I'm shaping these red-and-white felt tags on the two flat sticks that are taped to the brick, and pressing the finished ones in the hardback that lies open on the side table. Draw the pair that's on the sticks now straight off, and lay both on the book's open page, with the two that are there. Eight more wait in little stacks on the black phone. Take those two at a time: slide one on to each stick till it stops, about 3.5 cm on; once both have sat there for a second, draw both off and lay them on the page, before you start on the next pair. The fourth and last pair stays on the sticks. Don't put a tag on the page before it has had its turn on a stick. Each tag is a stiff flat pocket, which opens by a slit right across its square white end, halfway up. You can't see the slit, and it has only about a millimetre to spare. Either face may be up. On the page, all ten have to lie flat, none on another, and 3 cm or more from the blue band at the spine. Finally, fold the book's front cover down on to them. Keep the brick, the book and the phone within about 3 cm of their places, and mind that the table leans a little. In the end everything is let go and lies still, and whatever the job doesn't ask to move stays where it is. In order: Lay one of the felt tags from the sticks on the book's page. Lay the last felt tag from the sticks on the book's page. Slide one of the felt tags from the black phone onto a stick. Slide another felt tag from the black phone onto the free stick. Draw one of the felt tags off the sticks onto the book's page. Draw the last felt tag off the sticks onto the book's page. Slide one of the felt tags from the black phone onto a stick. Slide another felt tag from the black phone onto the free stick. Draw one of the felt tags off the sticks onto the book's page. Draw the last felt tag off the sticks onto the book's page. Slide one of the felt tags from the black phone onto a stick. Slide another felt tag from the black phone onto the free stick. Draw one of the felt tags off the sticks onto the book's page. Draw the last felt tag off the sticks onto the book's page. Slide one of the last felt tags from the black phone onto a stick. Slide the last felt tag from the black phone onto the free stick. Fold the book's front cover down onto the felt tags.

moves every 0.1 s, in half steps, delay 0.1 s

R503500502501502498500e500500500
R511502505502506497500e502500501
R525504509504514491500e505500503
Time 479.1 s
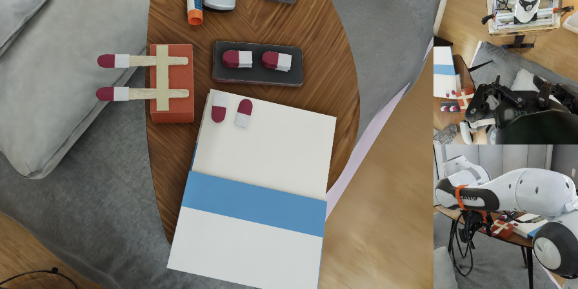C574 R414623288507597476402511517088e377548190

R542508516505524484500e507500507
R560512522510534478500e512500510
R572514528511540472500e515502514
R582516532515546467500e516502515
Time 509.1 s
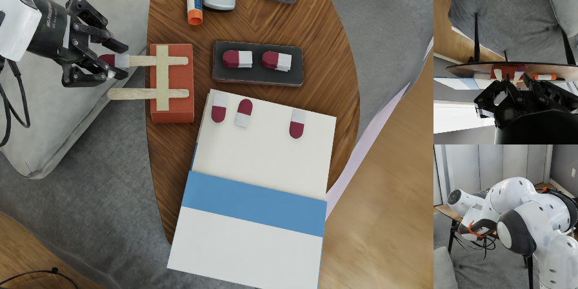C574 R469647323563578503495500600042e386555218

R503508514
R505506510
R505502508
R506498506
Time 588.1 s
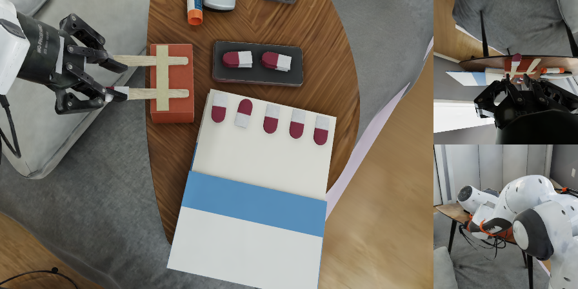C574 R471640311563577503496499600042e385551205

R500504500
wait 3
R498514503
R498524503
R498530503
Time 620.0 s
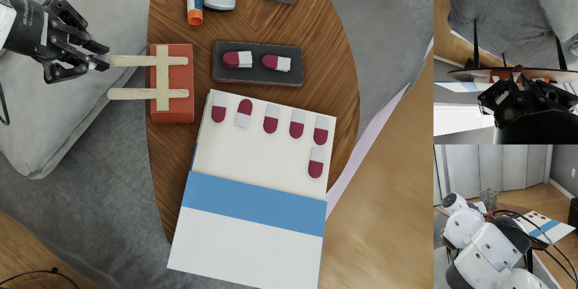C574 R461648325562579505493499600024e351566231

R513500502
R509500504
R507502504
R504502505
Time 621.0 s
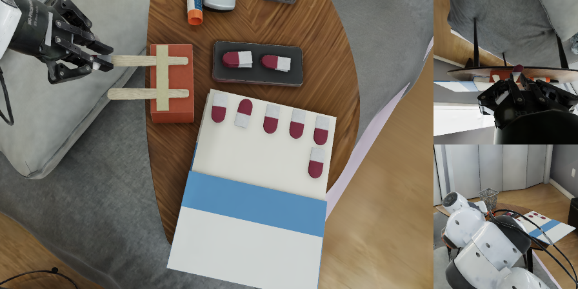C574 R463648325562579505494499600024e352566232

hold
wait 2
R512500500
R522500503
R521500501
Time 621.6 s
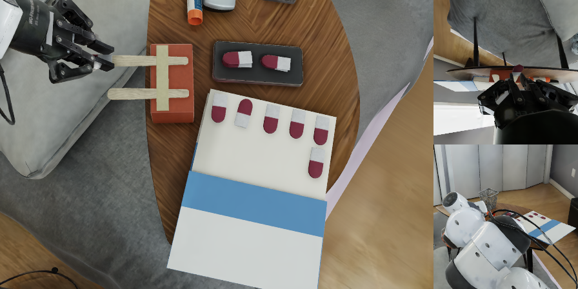C574 R464648325562578504494500600024e352566232

R525500502
R521500504
R520502506
R516502505
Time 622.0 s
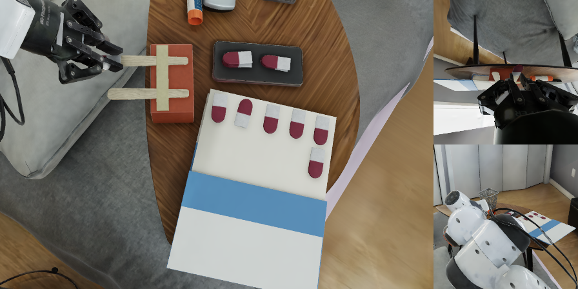C574 R467648325562578504494500600024e354566234

R516502505
R516500505
R517500507
R516500505
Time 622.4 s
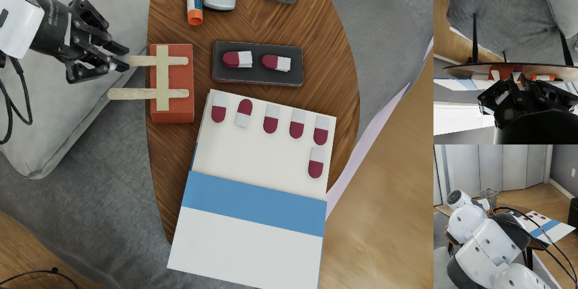C574 R469648325562578504494500600024e356567235

R509500504
R507500504
R507500504
R507500504
R507500504
R507500504
R507500504
R507500504
R507500504
R507500504
R507500504
R507500504
R507500504
R507500504503500499516
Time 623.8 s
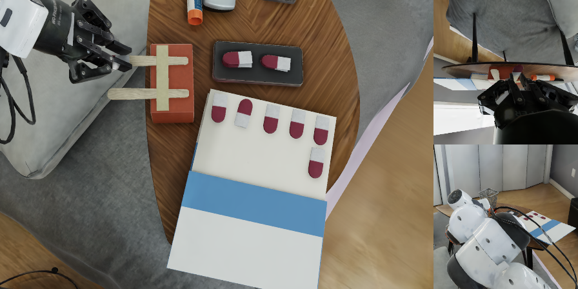C574 R470648325562578504494500600024e356567235

R507500504503500499516
R507500504503500499516
R504500501501500498508
hold
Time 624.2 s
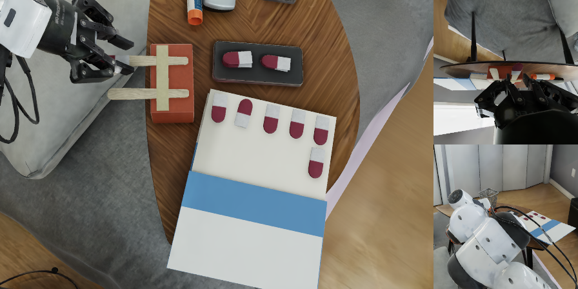C574 R472648325562578504494499600040e357567235

R493502500
R493502500
R493500500
R496500499
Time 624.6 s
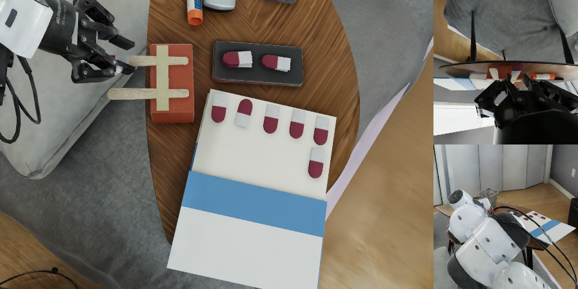C574 R472648326562578505494499600040e357567236

R497500498
R498500496
R501480496
R503460495
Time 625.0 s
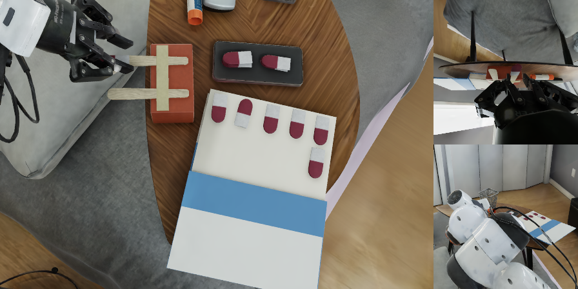C574 R471648326563578505493499600040e356567235

R521446497
R536440500
R559458501
R580476502497502505500
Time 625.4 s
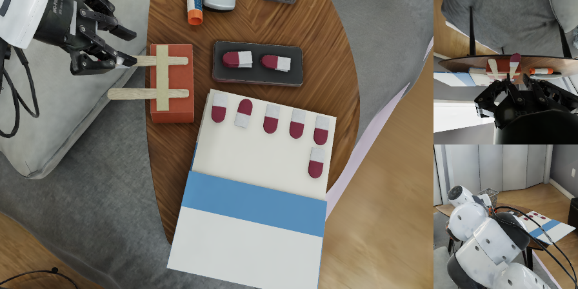C574 R474641327564576505494498600040e357567236

R585494505498502506500
R590504509498502506500
R588506515498502506500
R585506520498502506500
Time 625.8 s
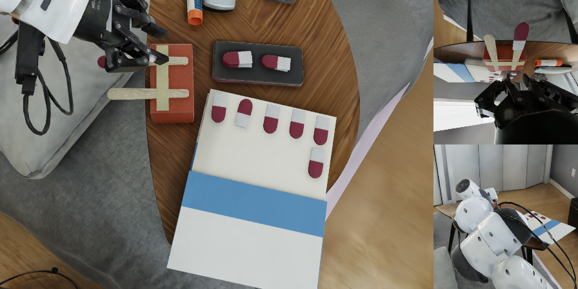C574 R487640326564576504495499600040e365568239

R588506522
R592510524
R590512523
R593516522498504503500
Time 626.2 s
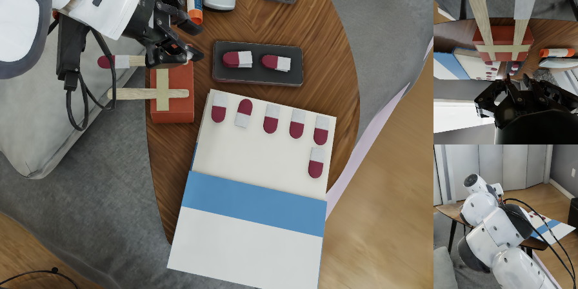C574 R501640328564577504495498600040e375571243

R590518523498504503500
R583518523
R558516521
R545526520
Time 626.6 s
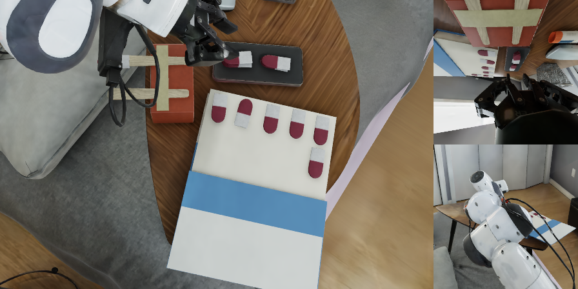C574 R514641329565576503497499600040e384576248

R531532518498502506500
R528536516498502506500
R525536514498502506500
R520528510
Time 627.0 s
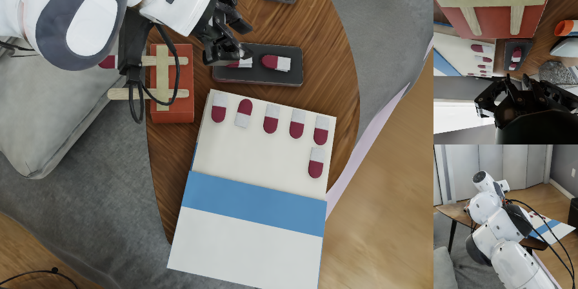C574 R519644331565576502498499600040e389580250

R512526508
R505526508
R500528507498500506500
R500530507
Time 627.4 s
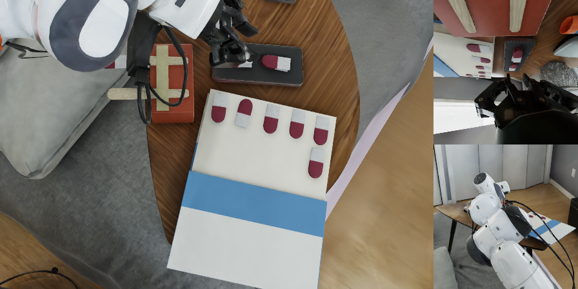C574 R521646331565576502498500600040e391583252

R501532506
R503528507
R504522505
R503516507
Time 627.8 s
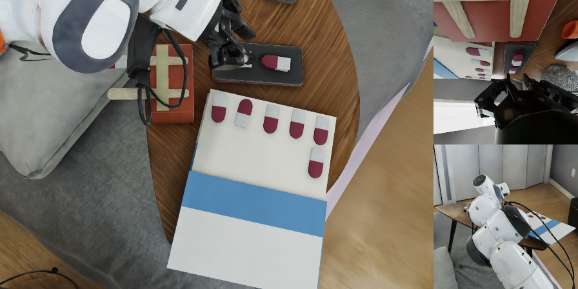C574 R521649331564577501498501600040e391584252

R503512507
R503512507
R503512507
R504510505
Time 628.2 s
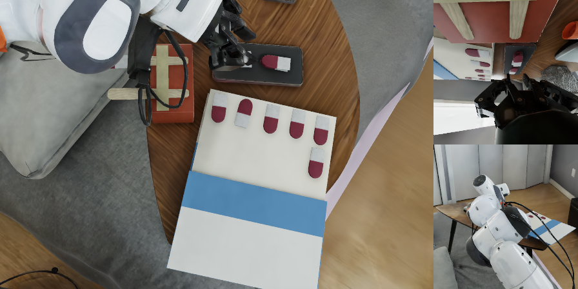C574 R521650331564577501498500600040e391584253

R502506504
R501504503
hold
hold
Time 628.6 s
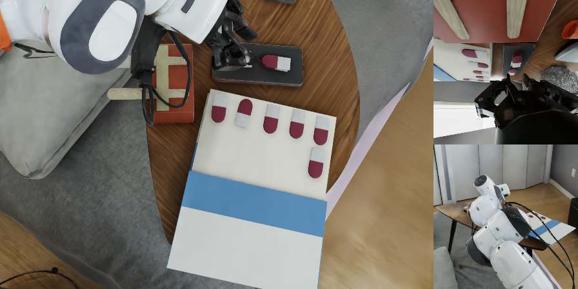C574 R522651332563578502498499600040e392585253

hold
hold
hold
hold
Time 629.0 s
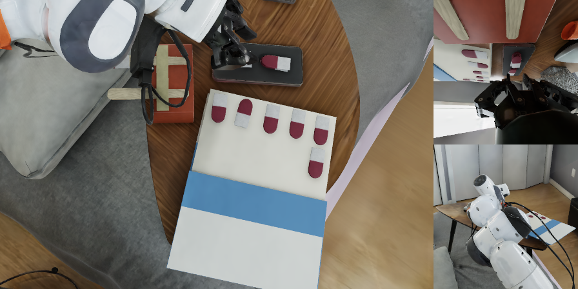C574 R522651332563578501498500600040e392585253

R498510499500494500500
R499518502502490501500
R499524502503488499500
R500520500503490499500
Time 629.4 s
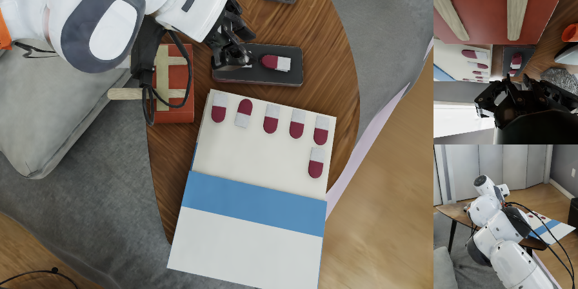C574 R521652333562578502496501600040e393585253

R499520497504490498500
R498520499504490498500
R496522499506490499500
R494518498504492501500
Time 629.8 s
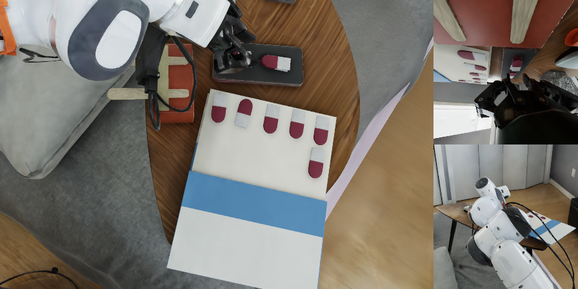C574 R522655333562578504492501600040e393585253

R495516497504494501500
R495514497504496501500
R495510497506496499500
R495506497506496499500
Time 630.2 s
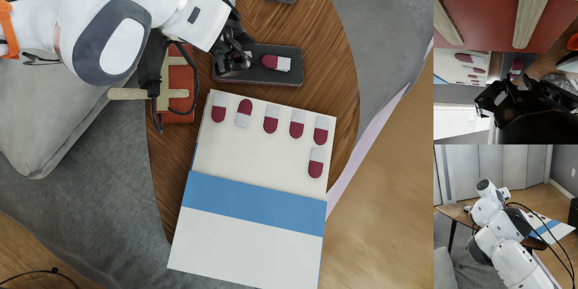C574 R522657333562578505490501600040e394586253

R493504496
R493504496
R493504496
R492502495
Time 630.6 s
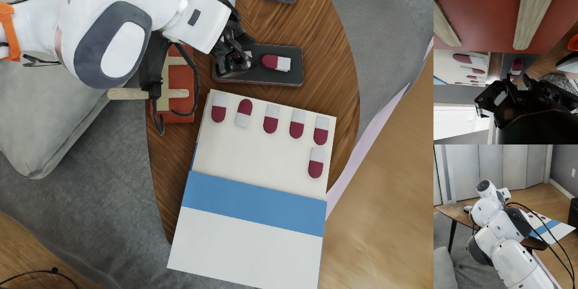C574 R522657333563578507490500599040e394586253

R491500496
R491496496
R491494499
R494496498
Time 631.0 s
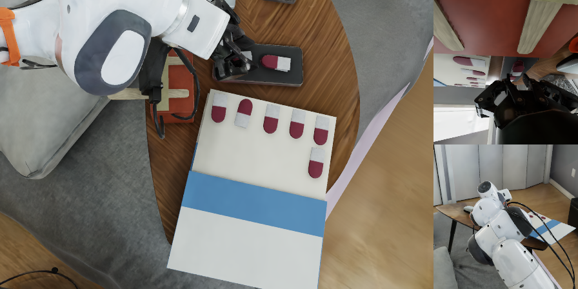C574 R522658333562578508489498599040e394585252

hold
hold
R503502499
R504502501
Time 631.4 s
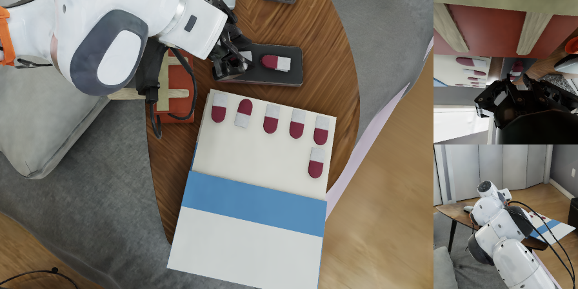C574 R521657333562578509488498599040e393584252

R504500501
R504500501
R504500501
R504500501
R504500501
R504500501
R504500501
R504500501
R504500501
R504500501
R504500501
R504500501498500499460
R503500502498500499460
R503498502498500499464
R503498502498500499474
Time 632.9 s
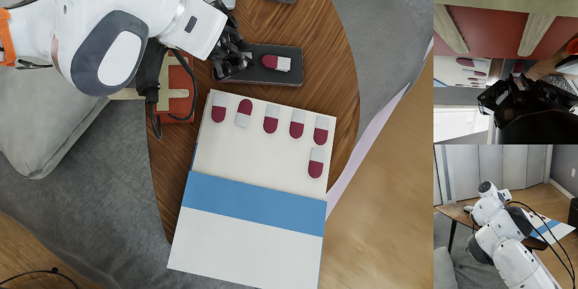C574 R521658332562578508488499599025e393584252

R503498502498500499476
R502498501500502500476
R502498501500502500476
hold
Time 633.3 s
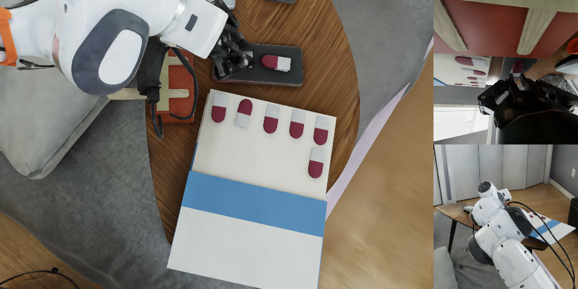C574 R521658333562578508488499599025e393584252

hold
hold
hold
R499486497
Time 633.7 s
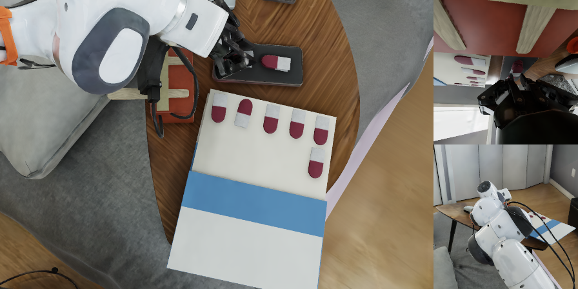C574 R521657333562578508488499599025e393584252

R501470498
R499440497
R495416497
R465418487502502501490
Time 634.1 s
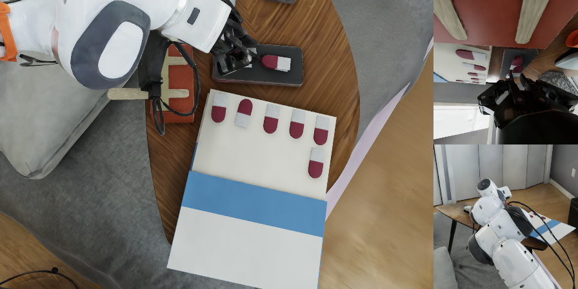C574 R523653333563577507489500599025e393584252

R435426479
R413444472501502506490
R393472463500502507490
R382494454502502508490
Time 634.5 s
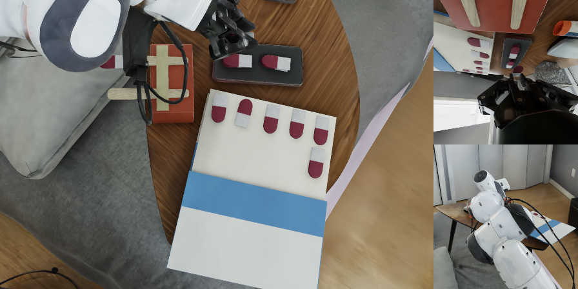C574 R517640332565575506491500600025e388578248

R378508449502502508490
R401518454503500509490
R401518454503500509490
R402518453505498508490
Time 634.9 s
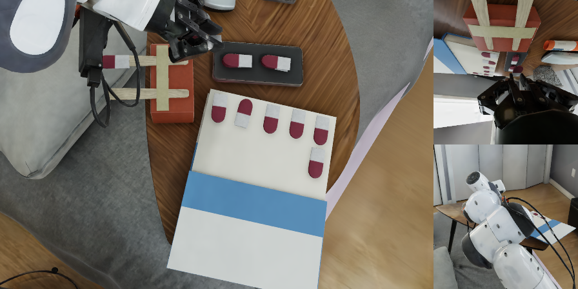C574 R505638329565576504493502600025e379572244

R393514452505498508490
R409516464506496509490
R403520465508496510490
R401522461508496510490
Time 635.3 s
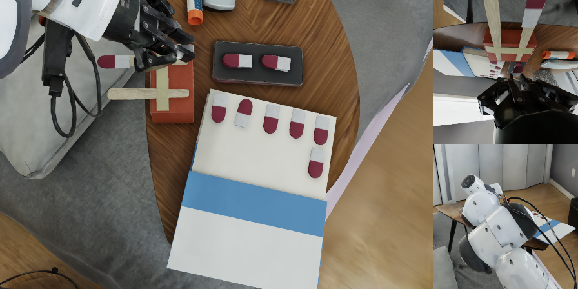C574 R495637324566575502495502600025e371567238

R391520458506496509490
R409524467507496512490
R404528468506496513490
R403530463504496512490
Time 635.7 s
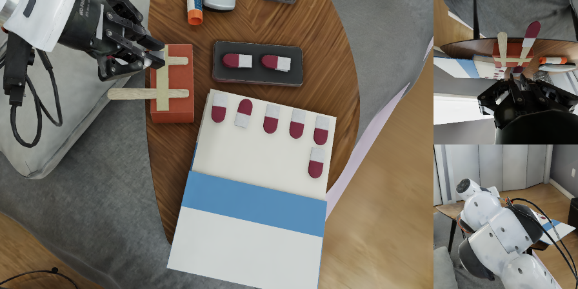C574 R484636320567574502495501600025e364562231

R391528458504498512490
R408532466503496514490
R403538465503496514490
R404540464503496514490
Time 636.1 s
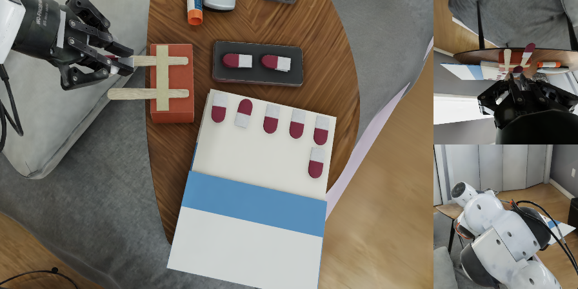C574 R473634316567574502496500600025e358559223

R399538460501498513490
R420540469501498513490
R431552474500498512490
R446560477501498510490
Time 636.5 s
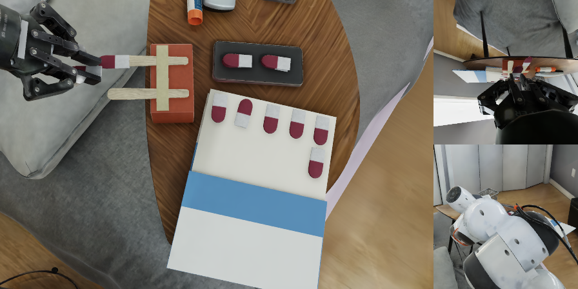C574 R461635313566575503496499600025e353557216

R454562475499498509490
R467562481500498507490
R479560489502498508490
R487556494503496507490
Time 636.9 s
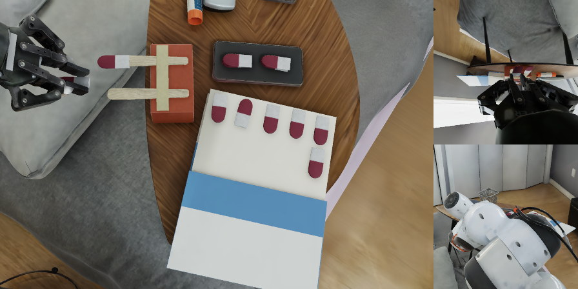C574 R457639310565576502497501600025e351557214

R491554499503496507490
R492550502503496507490
R497544501503496507490
R503538502504494505490
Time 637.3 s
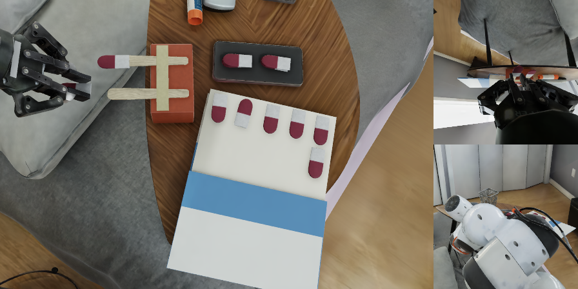C574 R457643310565576501498501600025e351558215

R508536503504494505490
R503534502503494507490
R498534503503494507490
R491532506503494507490
